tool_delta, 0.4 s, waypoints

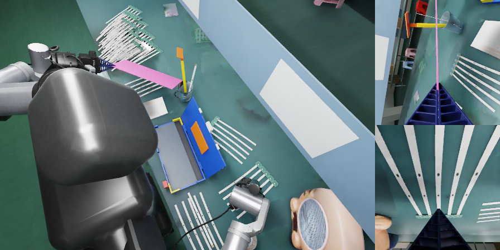R 312 925 108, 32 92 23, -58 0 81, 0. L -358 697 639, 84 45 31, -25 82 -51, 3. Camera 969, 0 91 42, 100 0 0

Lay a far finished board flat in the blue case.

R494498498500499500500 L500500500500500500497
